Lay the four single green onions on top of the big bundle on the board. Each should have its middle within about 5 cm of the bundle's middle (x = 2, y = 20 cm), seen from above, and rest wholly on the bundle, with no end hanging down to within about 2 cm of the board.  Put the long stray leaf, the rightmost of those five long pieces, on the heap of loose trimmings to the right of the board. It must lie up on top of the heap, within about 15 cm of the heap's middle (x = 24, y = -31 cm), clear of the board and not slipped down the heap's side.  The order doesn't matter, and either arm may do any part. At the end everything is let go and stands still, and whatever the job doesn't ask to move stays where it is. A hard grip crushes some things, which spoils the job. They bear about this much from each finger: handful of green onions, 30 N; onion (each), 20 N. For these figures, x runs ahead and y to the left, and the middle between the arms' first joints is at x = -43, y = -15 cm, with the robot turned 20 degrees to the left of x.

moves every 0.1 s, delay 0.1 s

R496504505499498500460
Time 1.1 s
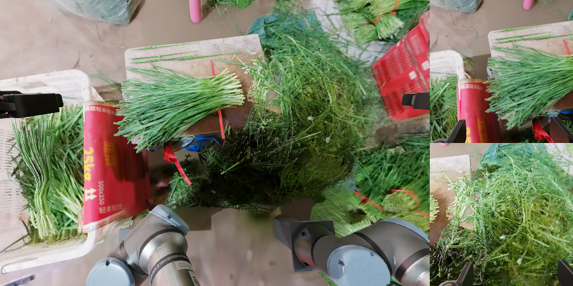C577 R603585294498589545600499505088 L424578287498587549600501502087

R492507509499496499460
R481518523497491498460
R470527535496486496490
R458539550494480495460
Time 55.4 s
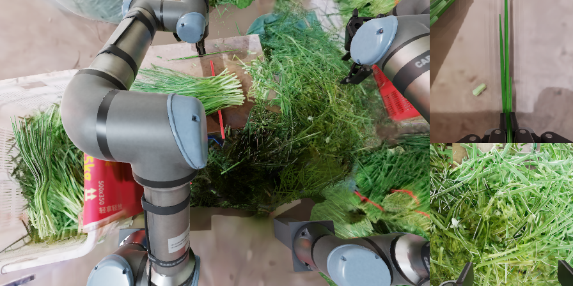C577 R609642344500600500520500598087 L488677388500600499481501598007

L494435483
L491443476
L490458476
L490472477
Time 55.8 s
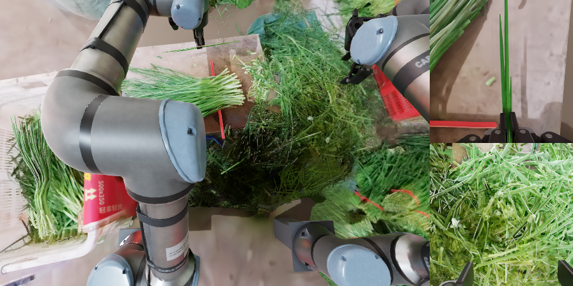C577 R609642344500600500520500598087 L487662384500600499481501598007

L493482484
L495489490
L497493495
L498496498
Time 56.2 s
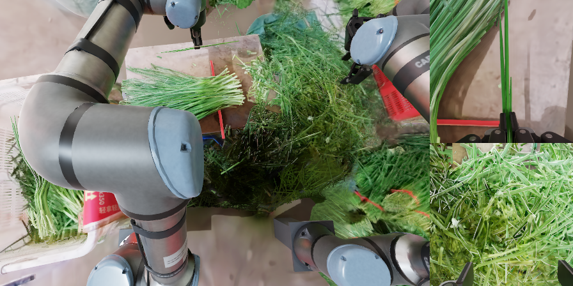C577 R609642344500600500520500598087 L485659380500600499481501598007

L498497499
L498497500
L499498500
hold
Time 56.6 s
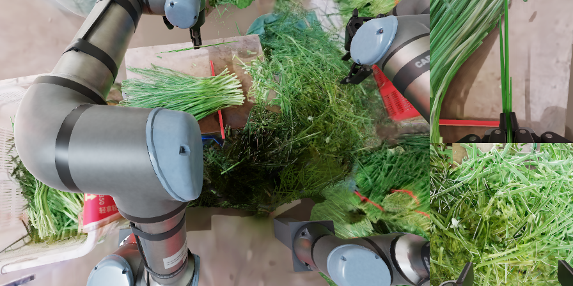C577 R609642344500600500520500598087 L485658380500600499481501598007

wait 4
L498501495
L496501489
L489501472500501499500
L483500456501501498500
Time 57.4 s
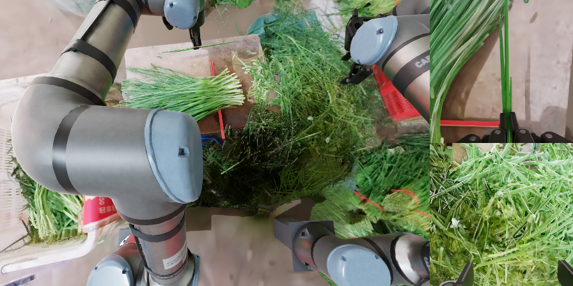C577 R609642344500600500520500598087 L484658379500600499481501598007

L476500436501502497500
L471500420501503497500
L467500410501503496500
L466500404501503496500
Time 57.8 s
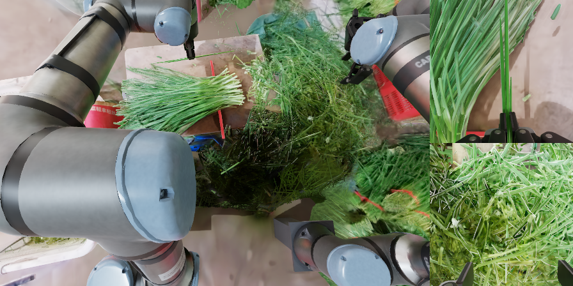C577 R609642344500600500520500598087 L478658363502600500483500599007

L468506411500503496500
L471512419500503497500
L479521440500502498500
L486527458
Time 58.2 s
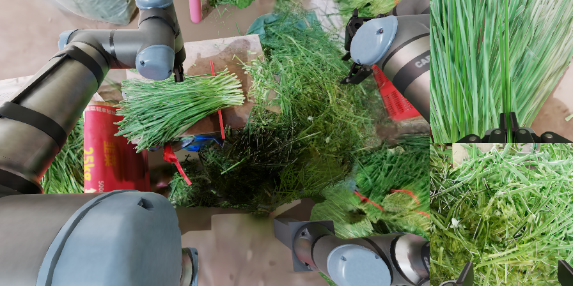C577 R609642344500600500520500598087 L471659342505600501485500599007

L492526475
L496523486
L498516493
L499510496
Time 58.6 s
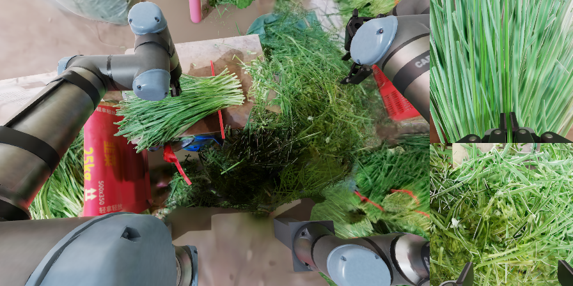C577 R609642344500600500520500598087 L469665337506600501486500599007

L499507498
L500505499
L500503499
L500503499
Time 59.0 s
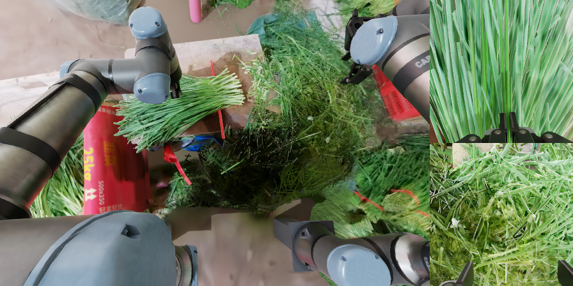C577 R609642344500600500520500598087 L469666336506600501486500599007

L500502499
hold
hold
hold
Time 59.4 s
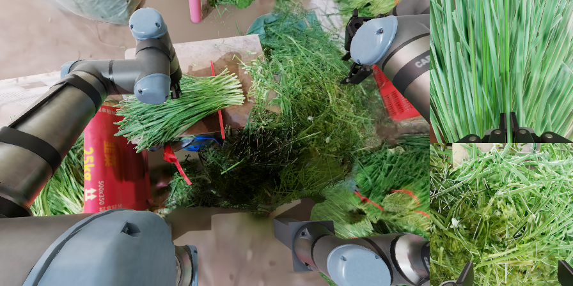C577 R609642344500600500520500598087 L469667336506600501486500599007

hold
hold
L500500500500500500515
L500500500500500500515
L500493500500500500515
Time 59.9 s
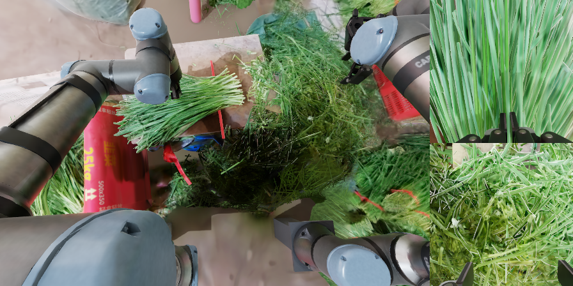C577 R609642344500600500520500598087 L469667336506600501486500599007

L500487500500500500515
L500468500500500500540
L500450501501500500540
L500433501501500500540
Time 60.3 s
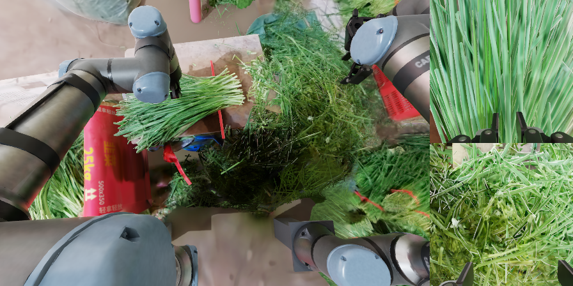C577 R609642344500600500520500598087 L469663336506600500486501599022

L500421501501500500540
L500422501500500500540
L500426501500500500540
L500441500500500500529
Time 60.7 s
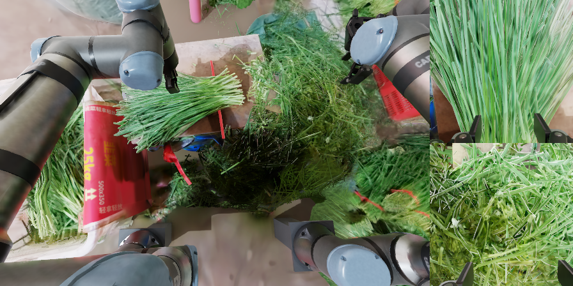C577 R609642344500600500520500598087 L469645336506600500486501599062

L500455500500500500525
L500470500501500500522
L500481500501500500510
L500489501
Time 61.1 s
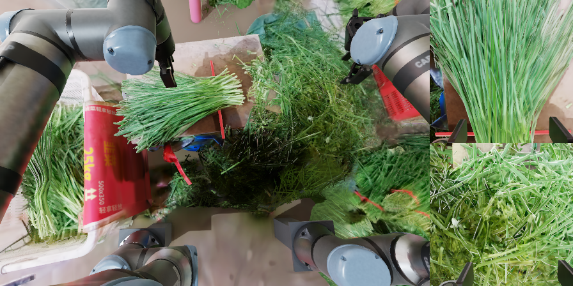C577 R609642344500600500520500598087 L469636336506600500486501599087

L500493501
L500496501
L500497501
L500497500
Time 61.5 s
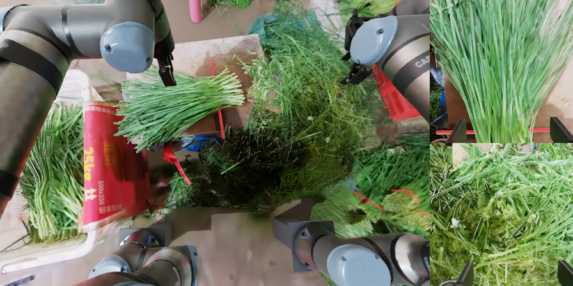C577 R609642344500600500520500598087 L469635336506600501486500599087

hold
hold
hold
hold
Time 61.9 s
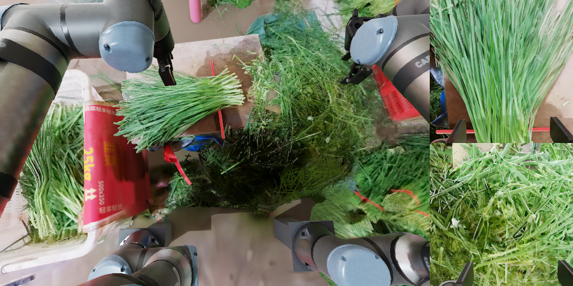C577 R609642344500600500520500598087 L469634336506600501486500599087

hold
hold
hold
hold
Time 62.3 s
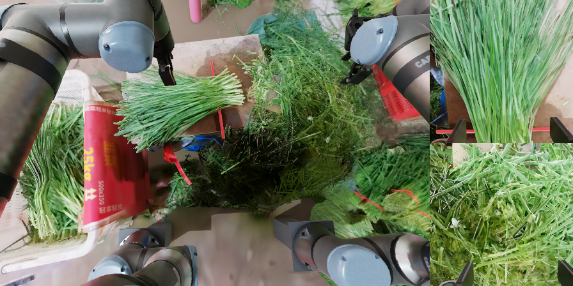C577 R609642344500600500520500598087 L469634336506600501486500599087

hold
hold
hold
hold
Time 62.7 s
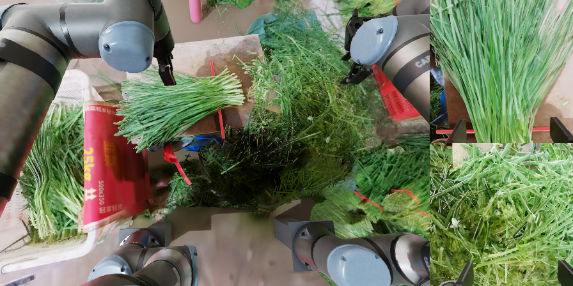C577 R609642344500600500520500598087 L469634336506600501486500599087

hold
hold
hold
hold
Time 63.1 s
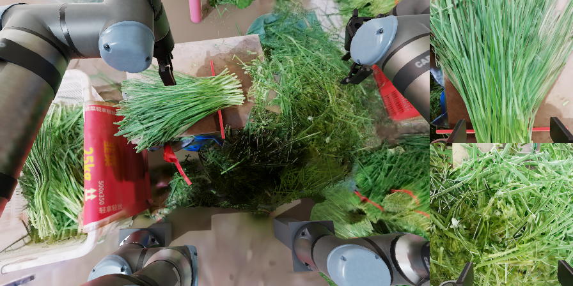C577 R609642344500600500520500598087 L469634336506600501486500599087

done
